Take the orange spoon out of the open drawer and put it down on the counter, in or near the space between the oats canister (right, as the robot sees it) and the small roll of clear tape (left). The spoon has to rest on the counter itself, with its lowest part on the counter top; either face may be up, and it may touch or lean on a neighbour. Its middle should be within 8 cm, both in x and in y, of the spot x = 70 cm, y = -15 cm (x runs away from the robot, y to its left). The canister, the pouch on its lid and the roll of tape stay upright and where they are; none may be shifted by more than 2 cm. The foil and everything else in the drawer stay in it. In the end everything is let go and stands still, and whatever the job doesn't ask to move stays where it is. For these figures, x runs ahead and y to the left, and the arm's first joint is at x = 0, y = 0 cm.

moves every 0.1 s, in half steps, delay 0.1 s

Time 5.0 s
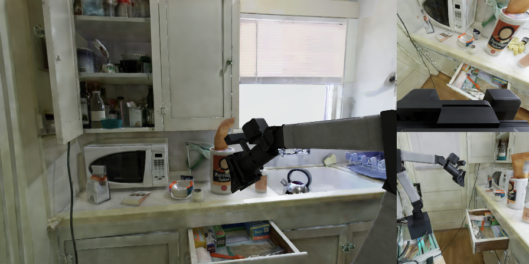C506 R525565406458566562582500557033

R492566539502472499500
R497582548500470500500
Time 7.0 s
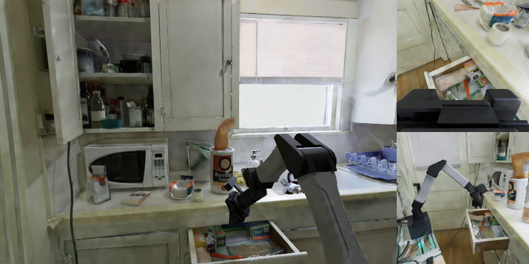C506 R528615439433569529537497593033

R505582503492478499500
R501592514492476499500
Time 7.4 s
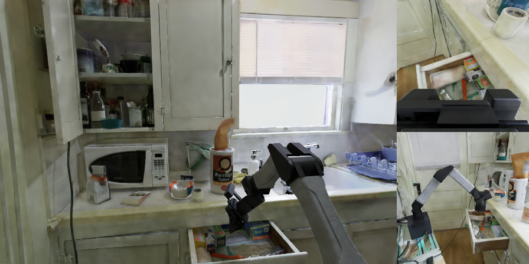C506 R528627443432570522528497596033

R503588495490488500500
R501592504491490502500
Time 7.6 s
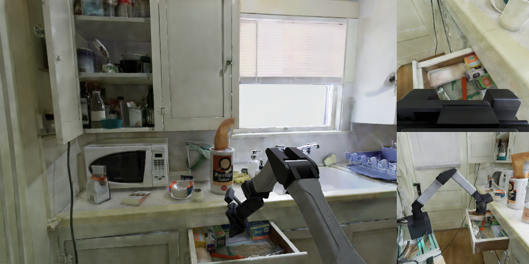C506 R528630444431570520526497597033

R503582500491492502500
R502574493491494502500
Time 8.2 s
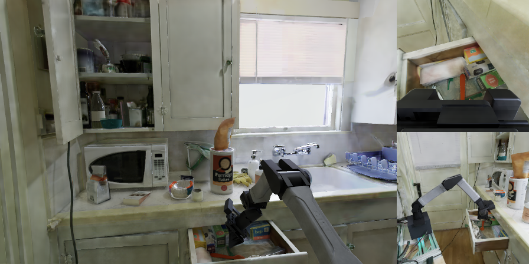C506 R528643447431570517523499597033

R498544491
R497540490
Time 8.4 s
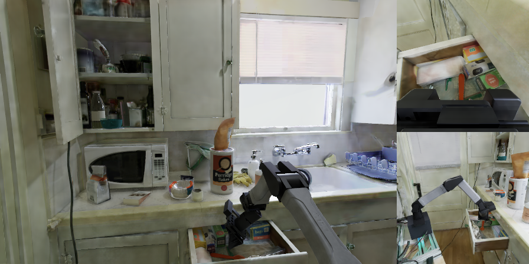C506 R528645447431571517523499597033

R497540490
R495540491
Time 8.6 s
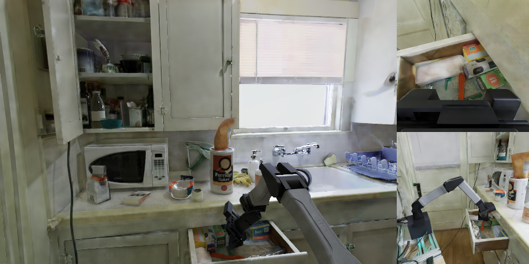C506 R528647447431571517523499597033

R495538491
R497534490
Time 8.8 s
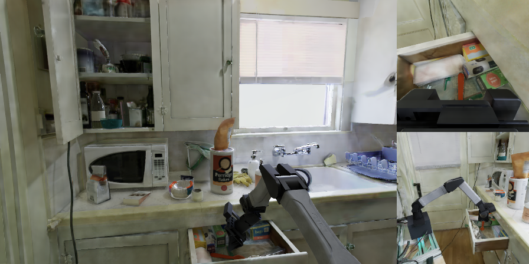C506 R528648448431570517523499597033

R497528487
R497524487
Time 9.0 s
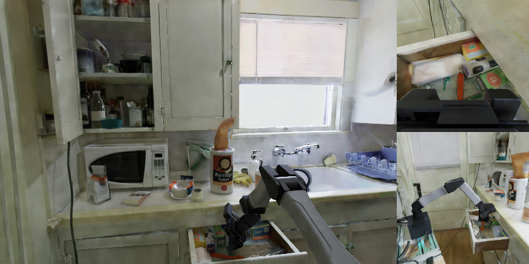C506 R528648448431570517523499597033

R497524487
R497524487
R497524487
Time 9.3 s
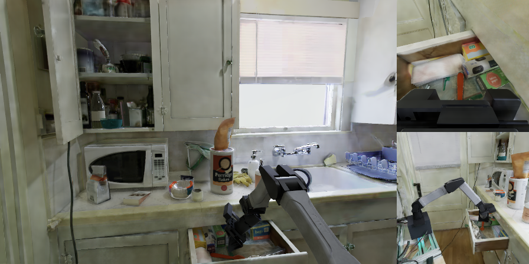C506 R528649448431570517523499597033

R498522484
R499514488
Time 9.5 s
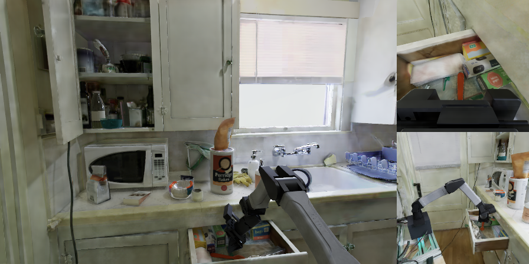C506 R528651447431570516523500597033

R499506493
R499500496
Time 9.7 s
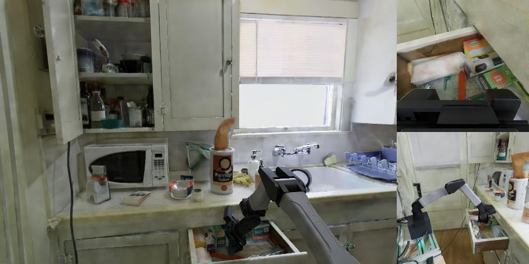C506 R527651447430570515523501597033

hold
hold
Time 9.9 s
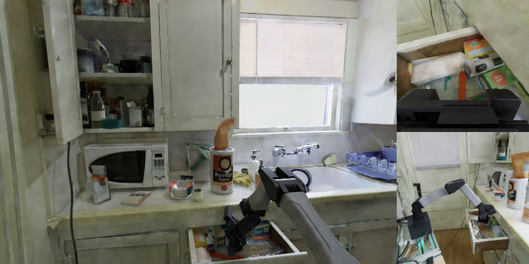C506 R527651447430570515523501597033

R498504497
R493510498
R490512497
R492516499
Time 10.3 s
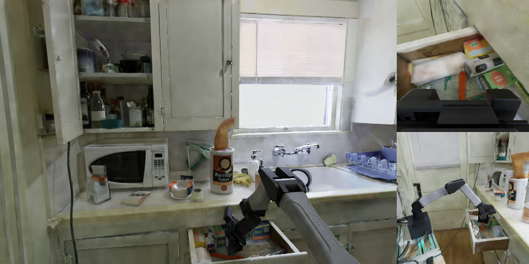C506 R527652447430570515523501597033

R489518499
R487516500500502500500
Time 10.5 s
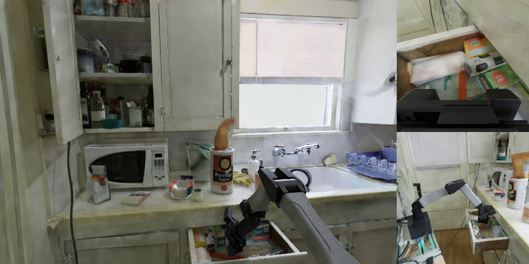C506 R527653446430570515523502597033

R486516501
R487516503
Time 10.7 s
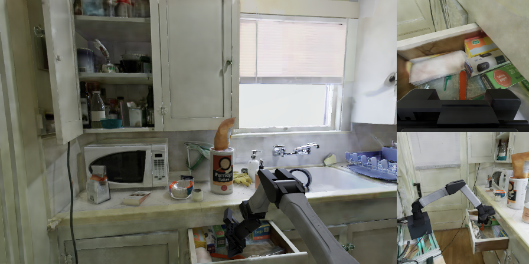C506 R527654446430570515523501597033

R488516501
R491518502
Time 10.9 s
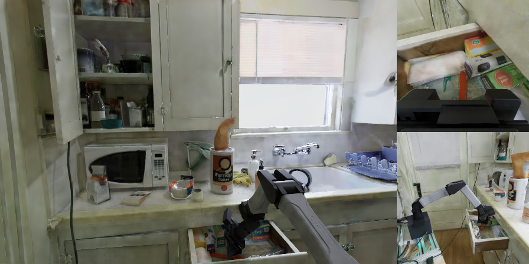C506 R526655446430570515523502597033

R490518503
R489516506
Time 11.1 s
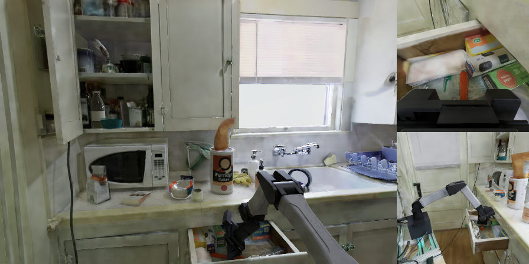C506 R526657446430570515523502597033

R491514507
R492518506
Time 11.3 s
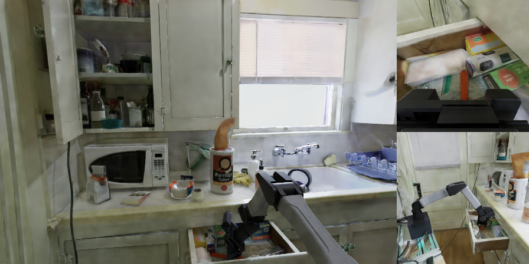C506 R525657446430569515523502597034

R494520505
R500500500500500500500
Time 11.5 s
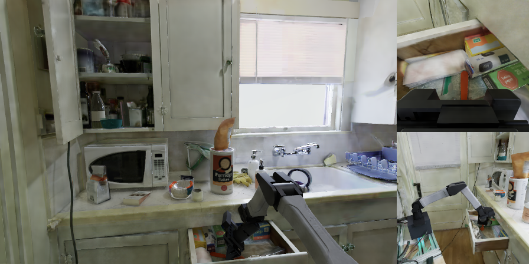C506 R525657447429569516523502597034

R500500500
hold
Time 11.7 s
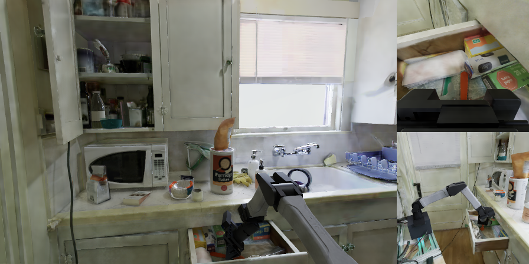C506 R525657447429568516523502597034

hold
R502502496500500500491
R502502493499500498491
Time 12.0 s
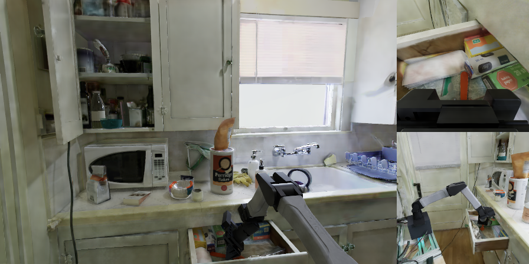C506 R525657447429568516523502597025

R504504492499500498491
R505504491
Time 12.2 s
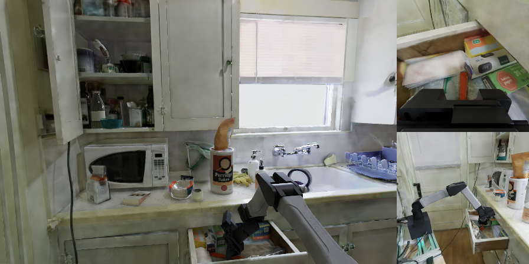C506 R525657447429568516523502597023

R505504491499500498477
R505504491499502498484
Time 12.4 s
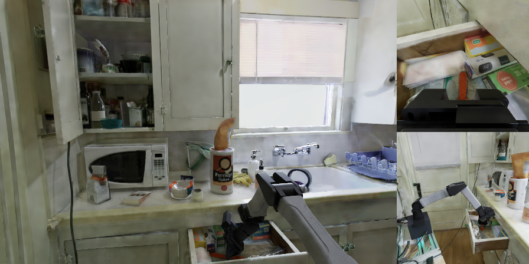C506 R525657447428568516523502597012

R504504492499502498489
R505504491498502497489
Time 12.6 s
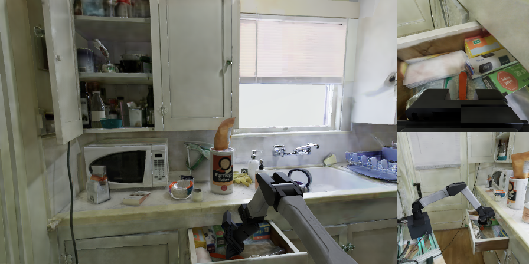C506 R525657447428567516523501597012

R507504492499500496489
R507504492
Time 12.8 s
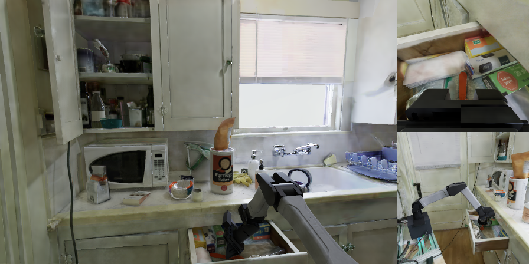C506 R525657447428567516523501597012

R507504492
R507504492
R507504492
R507504492
R507504492
R507504492
R507504492
R507504492
R505504491
R505476493
R505448493
R507404492499504496490
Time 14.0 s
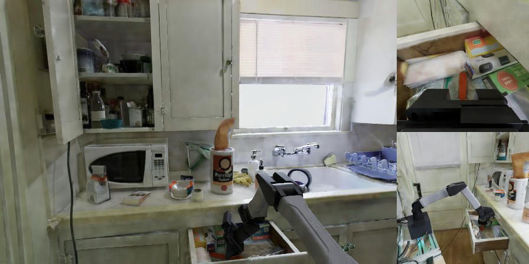C506 R525656445428568515522503597012

R507360499503508498490
R509324511510514500490
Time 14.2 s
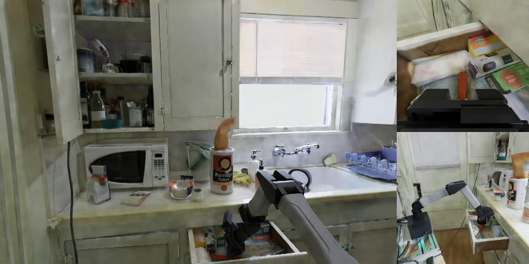C506 R525648443429568515523504597012

R504356522511514501490
R508362519511518501490
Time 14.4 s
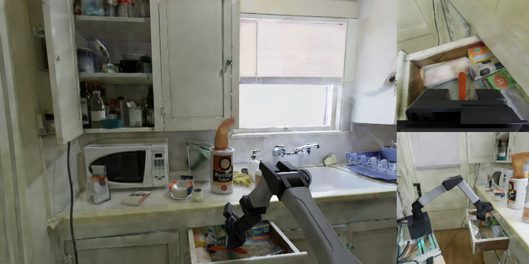C506 R525636445428567520526499597012

R508372507508524501490
R511362491507530502490
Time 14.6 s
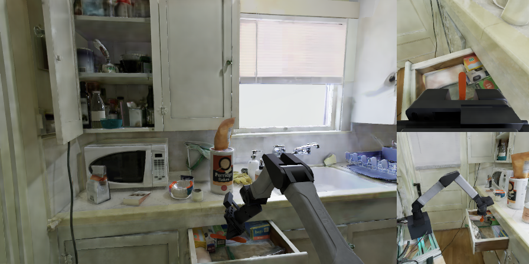C506 R525631444429567522529500596012

R506338508514534505490
R499320531522538506490
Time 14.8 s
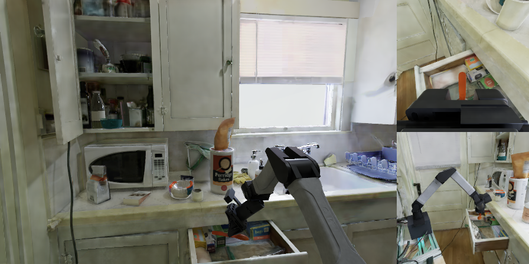C506 R527619441431566528538500593012

R496360536524528504490
R486372544521530504490
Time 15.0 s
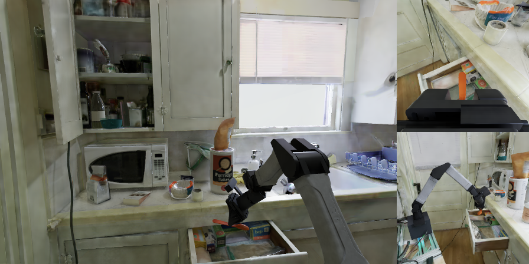C506 R526607445432563538544494590012

R484382548515532506490
R477388571512536506490
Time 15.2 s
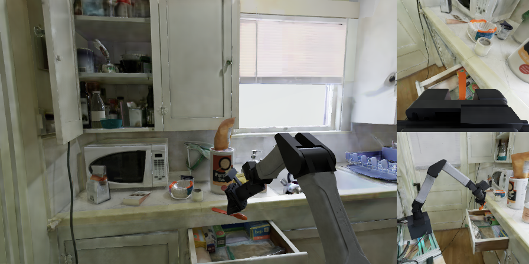C506 R525603447434562542550494587012

R469370603518538506490
R476386590519530505490
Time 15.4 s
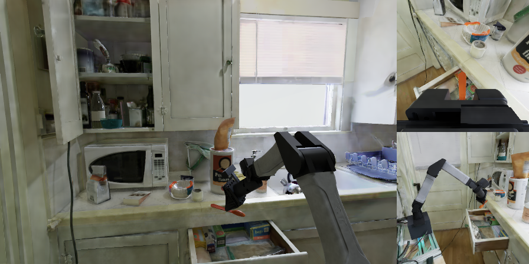C506 R523596452436560548555491583012

R480430582514526505490
R486486567500524503490
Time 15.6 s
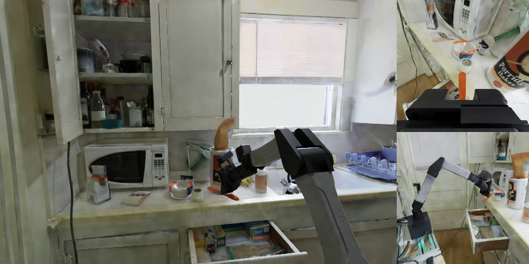C506 R520585461438553558560485578012

R485506578497524502490
R488506555496520501490
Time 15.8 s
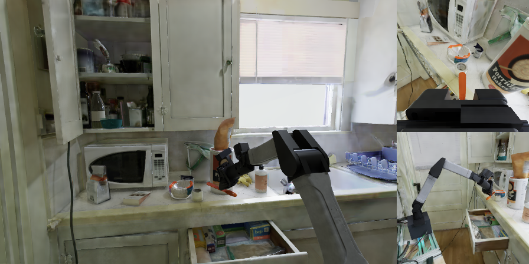C506 R519586467440553560563485576012

R485502555498516501490
R480502562500516503490
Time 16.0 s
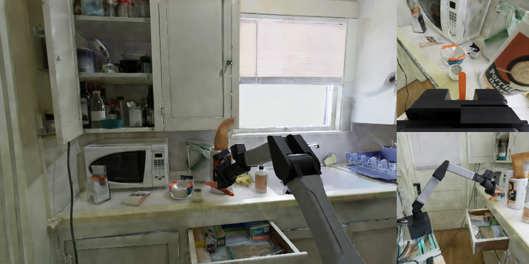C506 R518588470442554562566486574012

R473506582502516503490
R482512555498514501490
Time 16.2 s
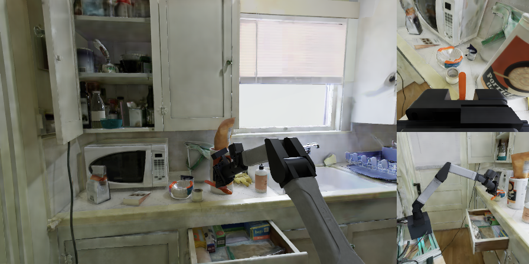C506 R516587478443551565568484571012

R483538536494510499490
R484550525492506499490
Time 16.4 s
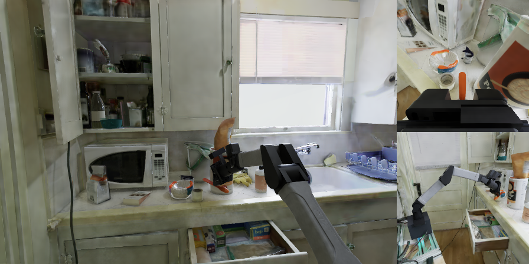C506 R514590482445551566570485570012

R480552533494504499490
R481550528
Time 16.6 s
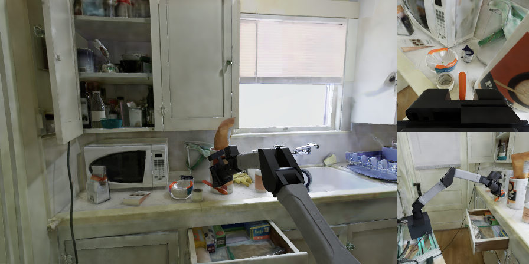C506 R513594485445551566570485570012

R487536515
R491526507
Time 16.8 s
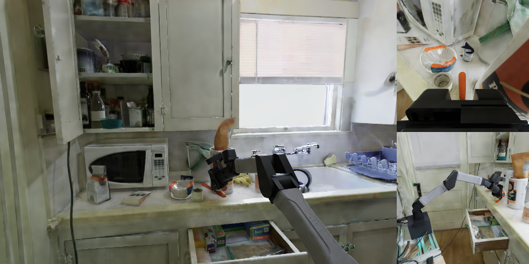C506 R512599486445552565570486570012

R492516506
R492512506
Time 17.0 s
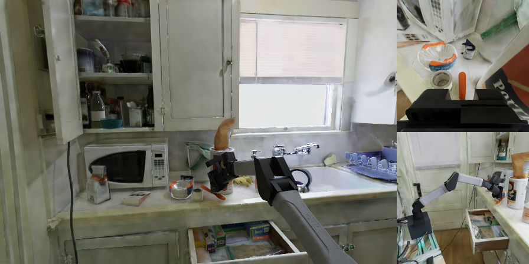C506 R512600486446553565570486570012

R492514506
R491514507
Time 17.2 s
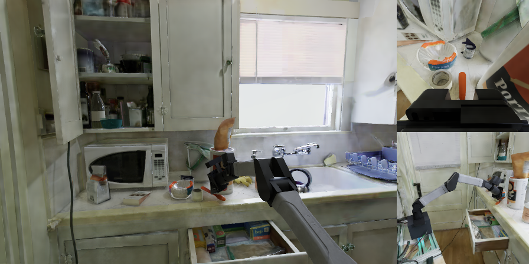C506 R512601486446554565570486570012

R490514510
R490516510
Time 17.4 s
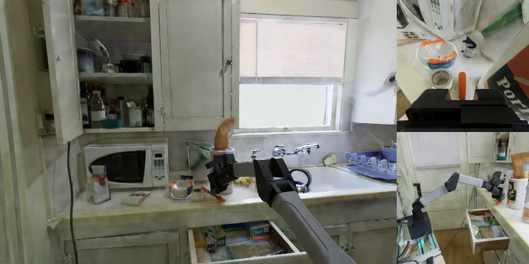C506 R512603486446554564570487570012

R490514510
R491502512506504501490
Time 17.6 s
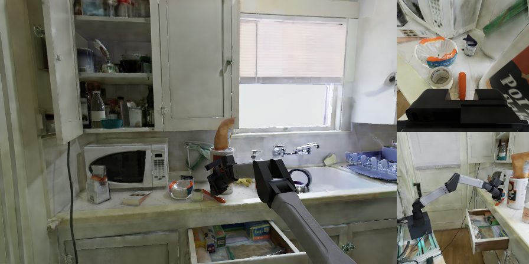C506 R512604487446554564570487570012

R492502509504504502490
R492502506
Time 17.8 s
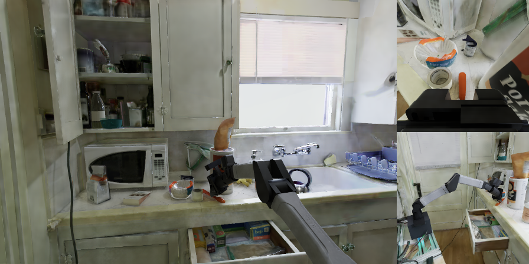C506 R512604487446553565570486570012

R492504506
R494506505
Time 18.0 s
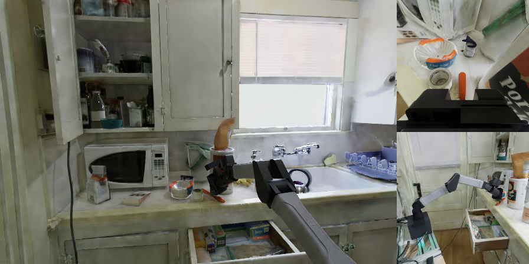C506 R511603487446553565570486570012

R495506504
R495506504
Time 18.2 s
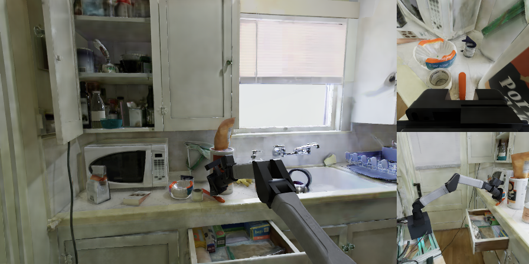C506 R511604487446553566571486569012

R497504502
R498504501
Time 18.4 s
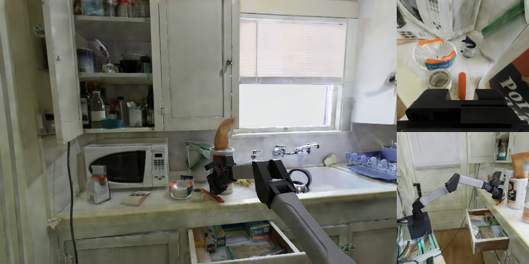C506 R511604488446552566571486569012

R500504500
R500504500
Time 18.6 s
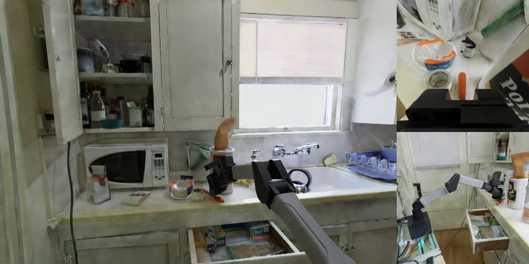C506 R511604488447552567571486569012

R499504498
R499504498
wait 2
R499502498500498500527
R499500498500498500527
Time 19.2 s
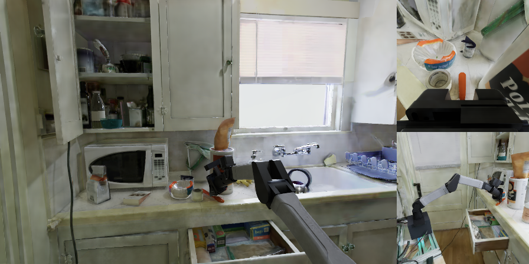C506 R511604488447552567571486569013

R500476497500498500525
R502444496
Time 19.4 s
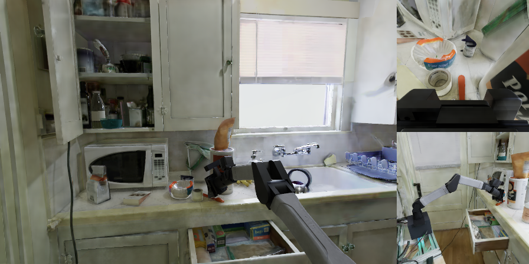C506 R511605487447553566571487569039

R515402486
R526368475
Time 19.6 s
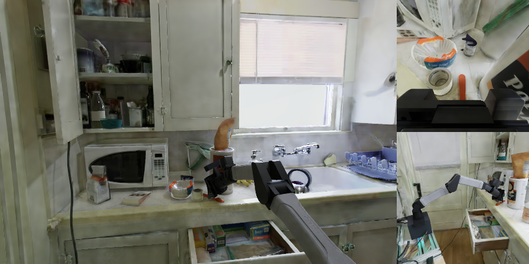C506 R511604487447554566571487569038

R545342454
R539350462507498502500
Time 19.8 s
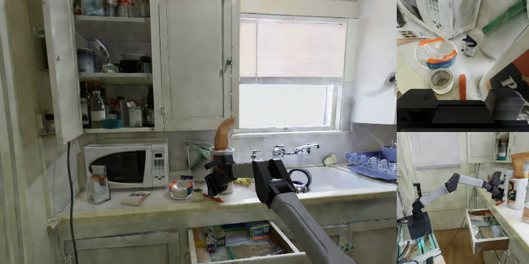C506 R512601484447556563571489569038

R550334456511498501500
R555350460511498501500
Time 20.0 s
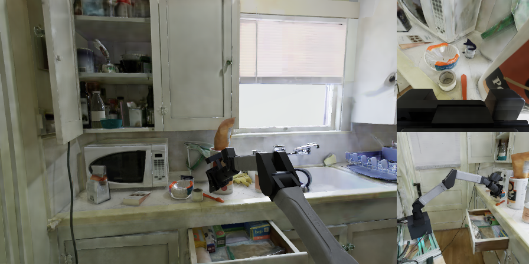C506 R513589482446554565571487569038

R559376449
R546408461
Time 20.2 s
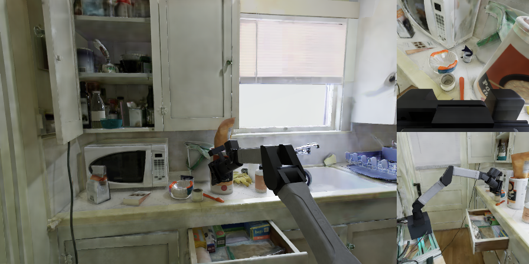C506 R518580479447553566572487568038

R531436471
R517458479
